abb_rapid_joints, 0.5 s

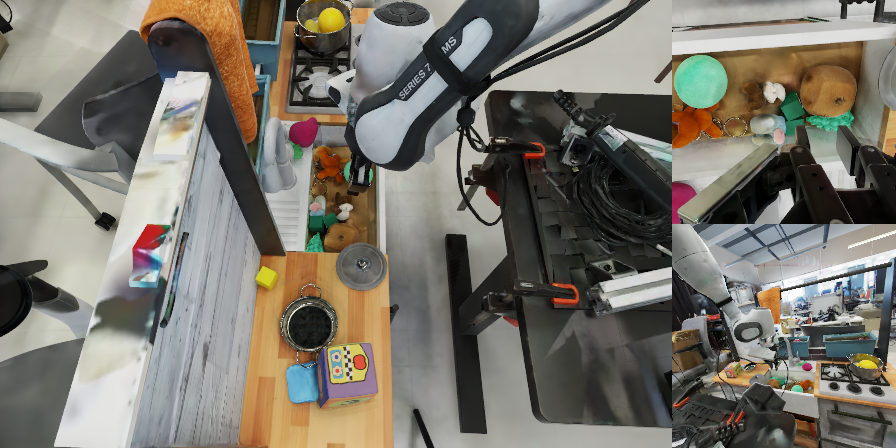R joints 2 47 -7 -112 41 163 -40, 598 -69 83, 13 11 -99, 2 99 11, 29. Camera 600 366 775, 4 -45 -89, -100 -7 0
MoveAbsJ [1.5,46.8,-6.7,-112.5,41.0,162.9,-40.4], vmax, fine, tool0;
g_MoveTo 29.2;

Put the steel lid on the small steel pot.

MoveAbsJ [24.7,43.0,-16.0,-118.7,35.4,163.1,-19.9], vmax, fine, tool0;
g_MoveTo 29.8;
